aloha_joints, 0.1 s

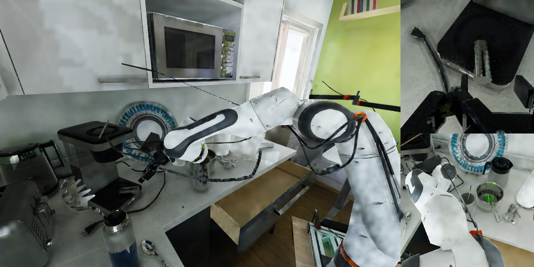R joints -9 28 17 -97 35 162 125, 806 101 131, 60 35 -72, 48 -87 -2, 60. Camera 321 528 565, 41 -84 -36, -90 -44 1
[-0.151, 0.485, 0.297, -1.701, 0.609, 2.824, 2.175, 0.68]

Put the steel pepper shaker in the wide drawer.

[-0.113, 0.579, 0.261, -1.597, 0.560, 2.776, 2.228, 0.68]
